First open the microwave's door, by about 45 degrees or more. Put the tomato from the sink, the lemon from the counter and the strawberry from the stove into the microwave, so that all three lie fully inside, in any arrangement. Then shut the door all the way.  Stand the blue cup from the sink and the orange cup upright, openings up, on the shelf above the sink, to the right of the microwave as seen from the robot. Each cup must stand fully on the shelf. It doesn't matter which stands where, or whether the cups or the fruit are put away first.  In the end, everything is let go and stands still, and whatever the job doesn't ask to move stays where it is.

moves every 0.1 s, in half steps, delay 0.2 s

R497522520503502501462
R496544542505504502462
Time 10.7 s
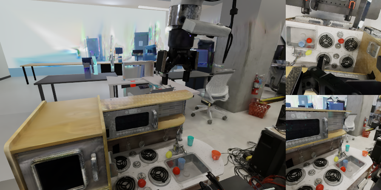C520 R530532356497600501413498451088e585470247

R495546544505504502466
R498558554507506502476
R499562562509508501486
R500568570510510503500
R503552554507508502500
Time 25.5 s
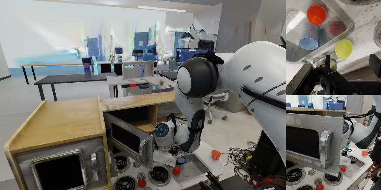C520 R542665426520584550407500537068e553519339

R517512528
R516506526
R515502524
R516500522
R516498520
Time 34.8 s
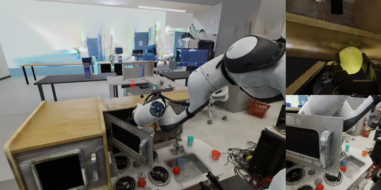C520 R471616422448565555427500431039e583517341

R505502502
R504502501
R504502501
R502502499
hold
hold
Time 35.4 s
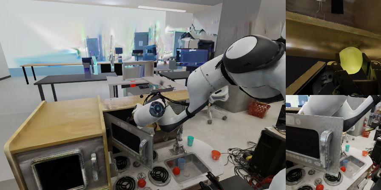C520 R471616422448565556427500431039e583517341

hold
R501502497
R503502497
R503502497
R503502497500500500519
R503502497500500500519
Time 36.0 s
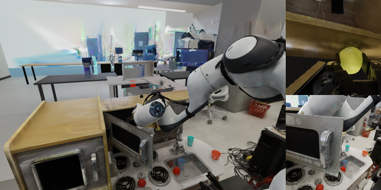C520 R471616422448565556427500432039e582517342

R503502497500500500519
R499496498500500500511
R509482488500498500500
R520474478497498497500
R543470467494500489500
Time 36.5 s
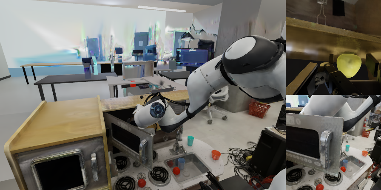C520 R472618422448565556427500432058e582516341

R568466458489502481500
R592468454485502469500
R598470453484500461500
R577468465490500467500
R552468473495500474500
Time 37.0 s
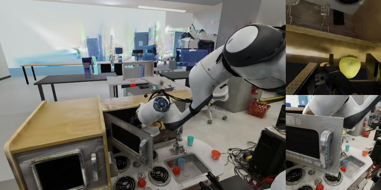C520 R482617417455575548427500432058e579507336

R543480467494498477500
R550500462491496476500e494450455
R567512456485496469500e521454458
R565518457485496471500
R555520459487494475500
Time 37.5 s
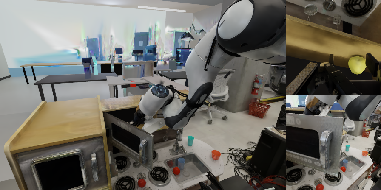C520 R490611416467582546426507434058e571493326

R567520450482494468507
R583522446477494461507
R596524442471494455507
R603526437468494452500
R577522442474492465500
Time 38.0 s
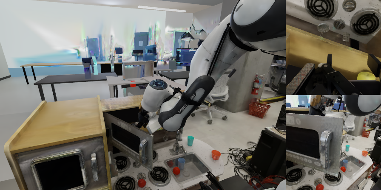C520 R501613413482590539426514434065e575489322

R570530440474492469500
R571542438472494470500
R568544441473494474500
R556558443476494481500
R545574443478494491500
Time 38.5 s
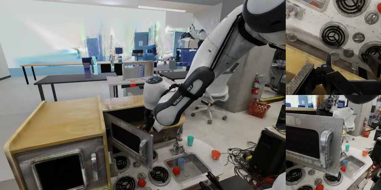C520 R517618406504596526429521433065e577487320

R536578446479494495500
R521594452483494506500
R504604458488494513500
R490612461493496522500e508554552
R485592465494496519500e505546543
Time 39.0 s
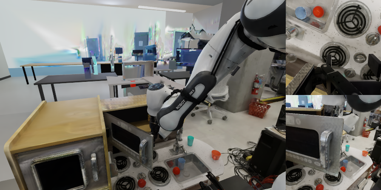C520 R523628401506598520429518432065e578490323

R472592459492498520500
R463590456491498522500
R455596453493498526500
R448596445487498528500
R439592437483498530500
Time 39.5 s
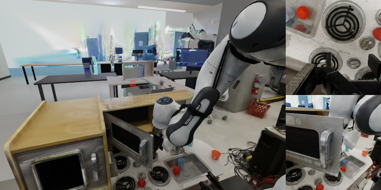C520 R521643397494598519426508433065e579497330

R448568451485498523500
R442556453484496521500
R441546456483496519500
R443536461485496516500
R444538463485496516500
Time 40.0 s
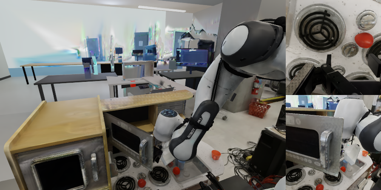C520 R513655388481598511426493433065e580506336

R450538469486494514500
R454540474488494513500
R460534478490494512500
R466532483491494512500
R469528486493494509500
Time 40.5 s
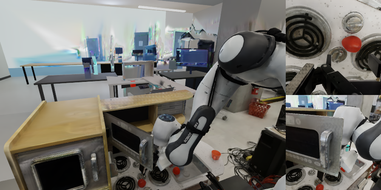C520 R508660384478597506426487434065e580512339

R470528488495494508500e502534516
R470528488495494508500
R470528488495492508500
R472532487496492506500
R474528488496492506500
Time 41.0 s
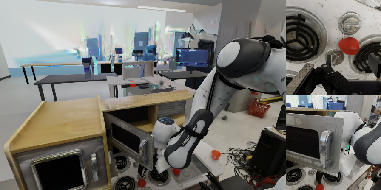C520 R506663383476597505426485435065e580515341

R477522489496494506500
R479518490498494505500
R481514490498494505500
R483514489498494505500
R483512487497494503500
